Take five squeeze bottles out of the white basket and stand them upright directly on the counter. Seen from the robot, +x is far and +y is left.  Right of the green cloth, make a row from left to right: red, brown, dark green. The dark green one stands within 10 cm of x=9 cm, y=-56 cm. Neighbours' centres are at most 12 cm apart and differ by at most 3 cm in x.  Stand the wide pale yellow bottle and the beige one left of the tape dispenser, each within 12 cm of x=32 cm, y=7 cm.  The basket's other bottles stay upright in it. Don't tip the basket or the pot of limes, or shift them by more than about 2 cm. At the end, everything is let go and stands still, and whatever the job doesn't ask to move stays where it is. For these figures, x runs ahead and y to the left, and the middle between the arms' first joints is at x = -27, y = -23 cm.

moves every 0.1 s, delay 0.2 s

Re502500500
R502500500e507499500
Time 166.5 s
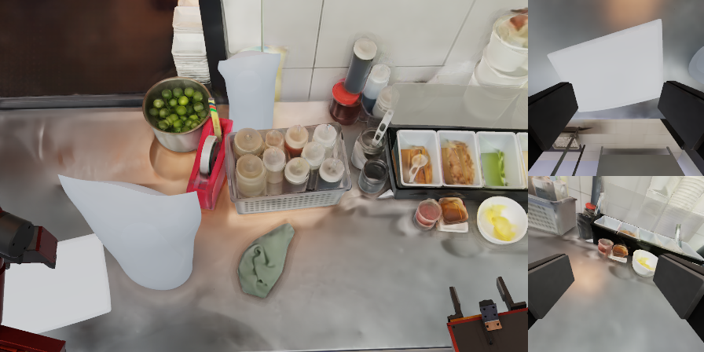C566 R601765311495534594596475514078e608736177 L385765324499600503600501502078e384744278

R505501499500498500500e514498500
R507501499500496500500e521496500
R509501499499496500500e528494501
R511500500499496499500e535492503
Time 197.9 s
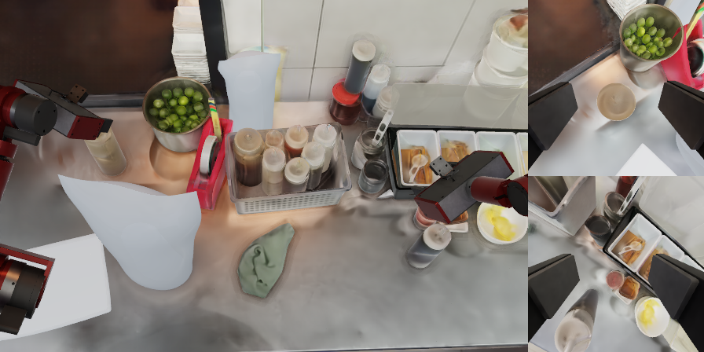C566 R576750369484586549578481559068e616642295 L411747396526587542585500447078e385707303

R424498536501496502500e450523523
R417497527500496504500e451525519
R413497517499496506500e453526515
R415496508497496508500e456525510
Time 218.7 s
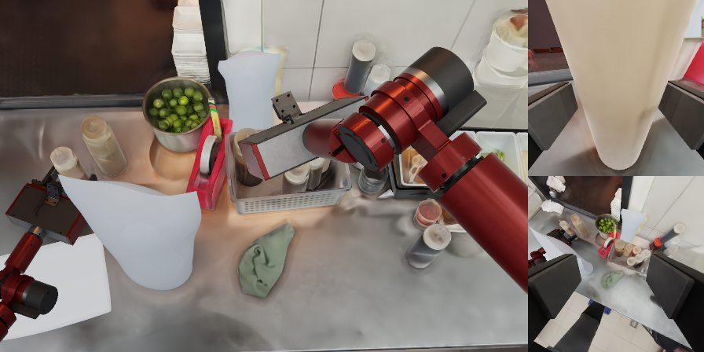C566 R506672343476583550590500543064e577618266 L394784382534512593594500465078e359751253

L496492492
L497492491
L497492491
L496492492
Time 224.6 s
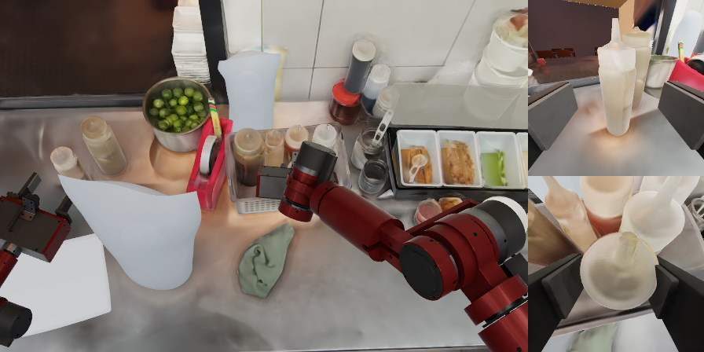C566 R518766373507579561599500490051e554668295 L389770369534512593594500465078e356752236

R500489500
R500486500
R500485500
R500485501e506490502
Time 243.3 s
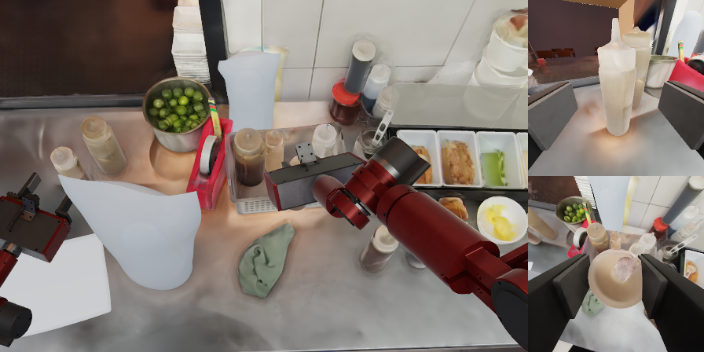C566 R516725357483578561597500526042e564629274 L389770369534512593594500465078e356752236

R501503499e498501499
R505513496500499500490e498502501
R510525492500497499490e499504505
R516535486499495498490e500506508
R521541481499495498490e500507509
R524543476499495499490e500508510
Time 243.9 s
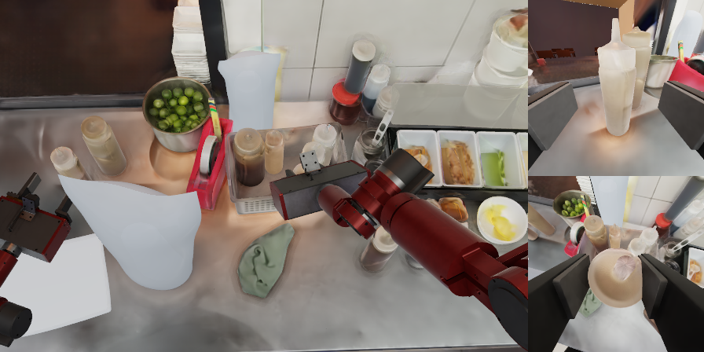C566 R520734353481578560595500530042e564630275 L389770369534512593594500465078e356752236

R525541472498495499490e501509510
R526537470498496499490e501509510
R525530470499496500490e501508509
R522524472499497500490e501507508
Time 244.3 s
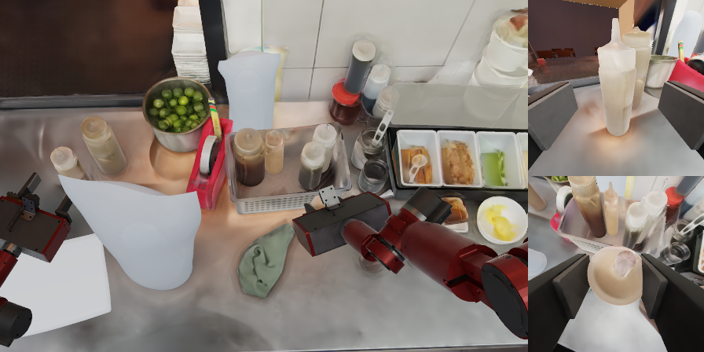C566 R530751343477578558593500537042e564633279 L389770369534512593594500465078e356752236

R517517479e501506506
R511510487e500503503
R504504494e500501501
R501501499
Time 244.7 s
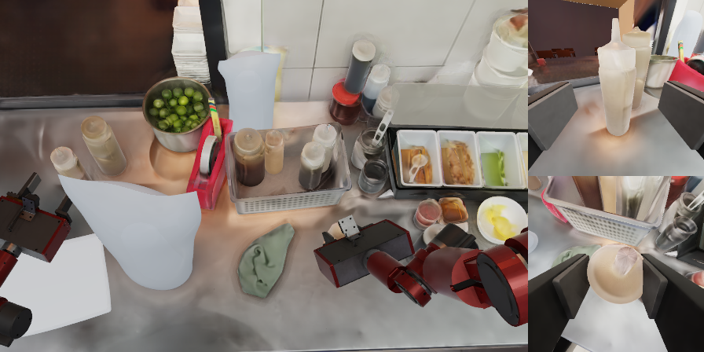C566 R537758334476579557592500539042e564636282 L389770369534512593594500465078e356752236

hold
hold
hold
hold
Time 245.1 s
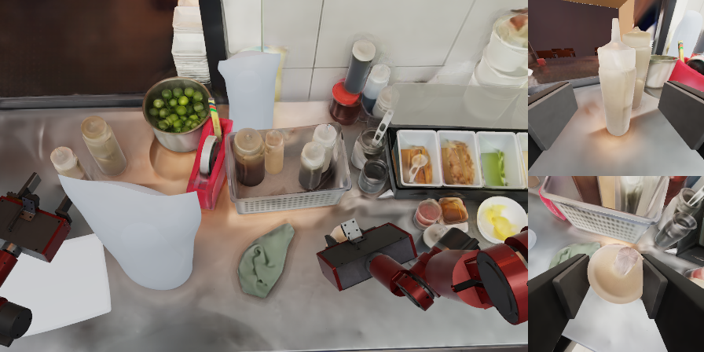C566 R538758334476579557592500539042e564637282 L389770369534512593594500465078e356752236

R500504500
R500509500
R500511499
R500510499
R500508499
R500507500
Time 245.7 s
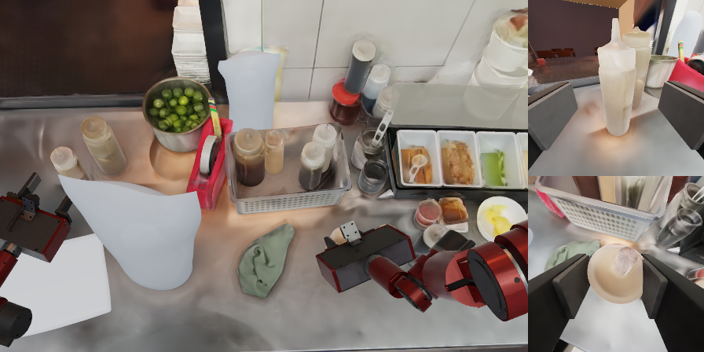C566 R537762334476579557592500540042e563639284 L389770369534512593594500465078e356752236

R500506500
R500505500
R500503500500499500521
R500501500500499500521
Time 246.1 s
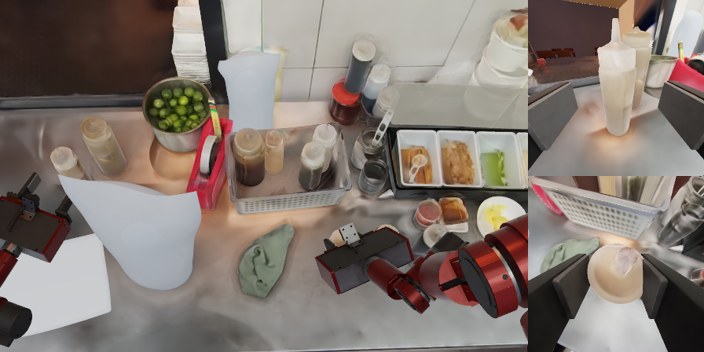C566 R537764334476579557592500540042e562641285 L389770369534512593594500465078e356752236

R500501500500500500517
R500500500
hold
hold
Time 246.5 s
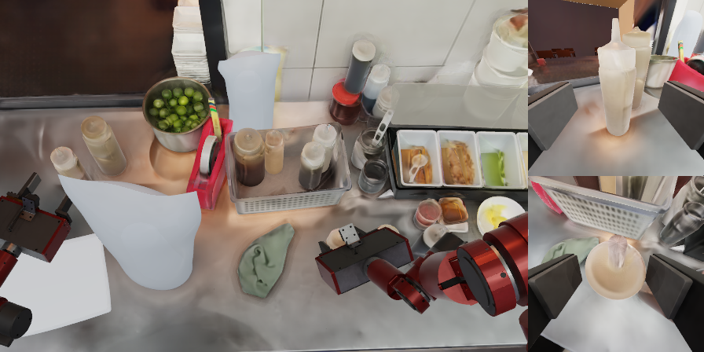C566 R537765334475579556592500540062e562641285 L389770369534512593594500465078e356752236

R500495500
R500489500
R500486500
R500486500
R500486501
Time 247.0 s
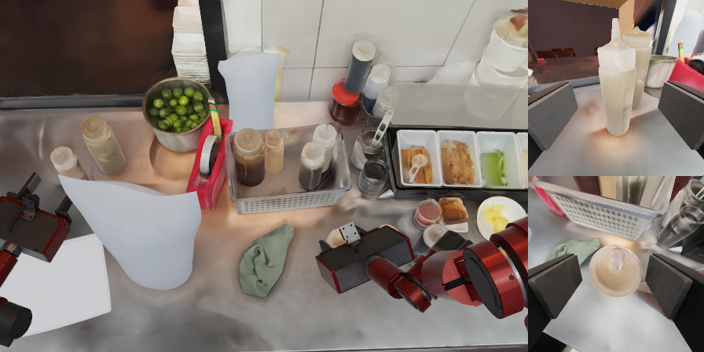C566 R537761334475579556591500540062e563638283 L389770369534512593594500465078e356752236

R500486501
R500486501
R500486501
R500486500
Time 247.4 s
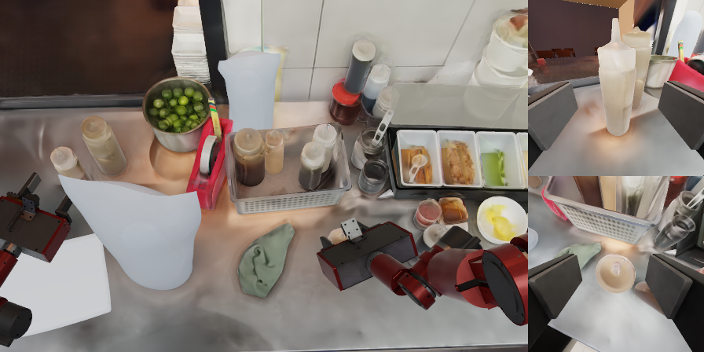C566 R537755334475579556591500540062e566634281 L389770369534512593594500465078e356752236

R500486500
R500486501500500500516
R500486501500500500516
R500486501500500501505
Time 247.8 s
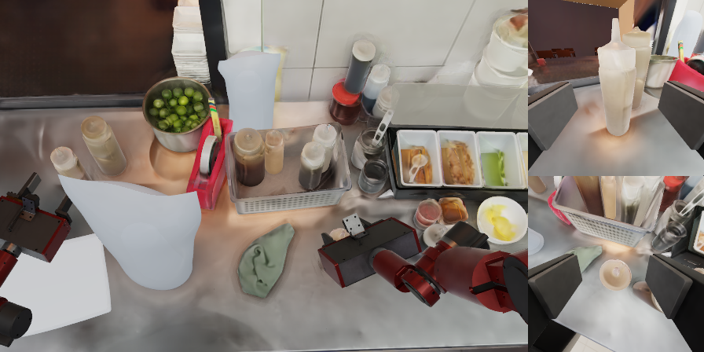C566 R538750334476579556591500540074e569629278 L389770369534512593594500465078e356752236

R500486501
R500486500
R499486500e504491489
R499486501
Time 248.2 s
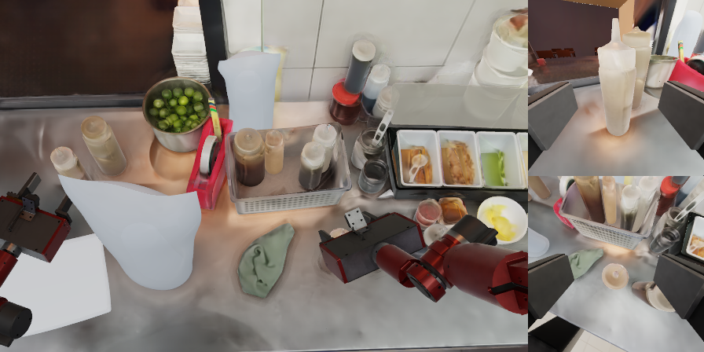C566 R538744334475579556591500540078e573626275 L389770369534512593594500465078e356752236

R500486501
R500492501
R500497501
hold
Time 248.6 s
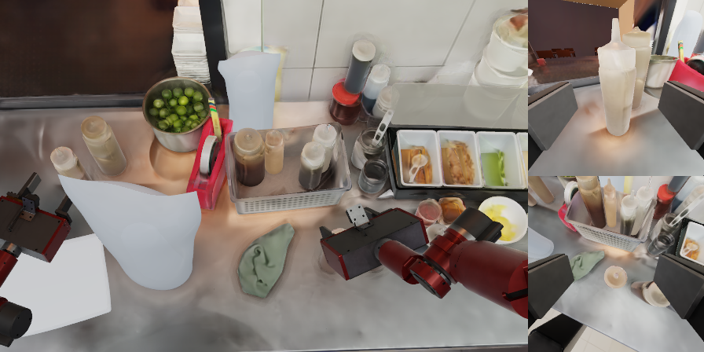C566 R537740334475579556591500540078e575623273 L389770369534512593594500465078e356752236

hold
hold
hold
hold
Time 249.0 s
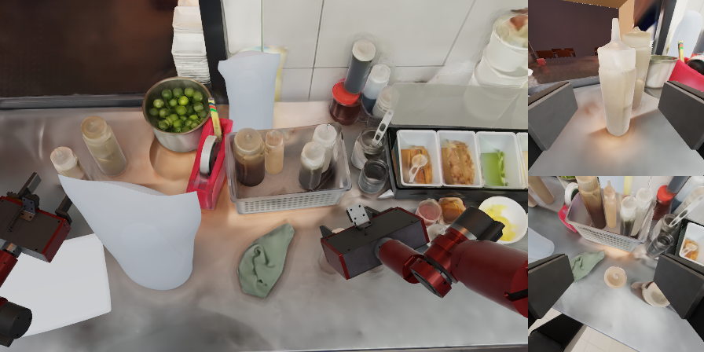C566 R537740334475579556591500540078e576623272 L389770369534512593594500465078e356752236

hold
hold
hold
hold
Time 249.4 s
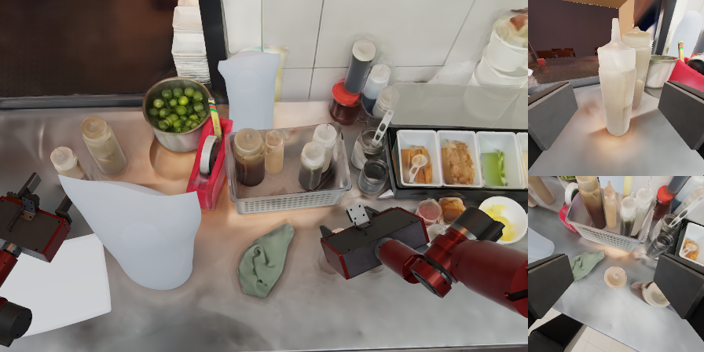C566 R537740334475579556591500540078e576623272 L389770369534512593594500465078e356752236

hold
hold
hold
hold
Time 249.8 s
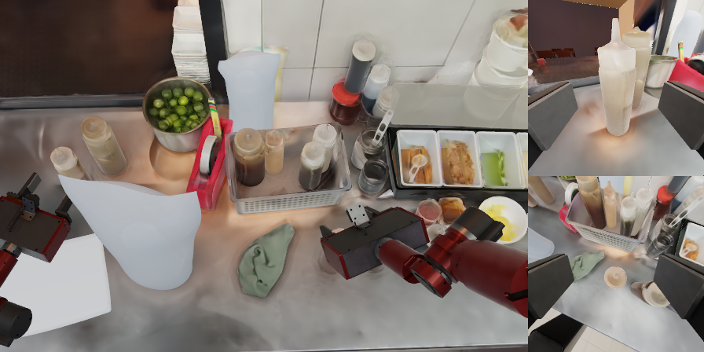C566 R537740334475579556591500540078e576623272 L389770369534512593594500465078e356752236

done
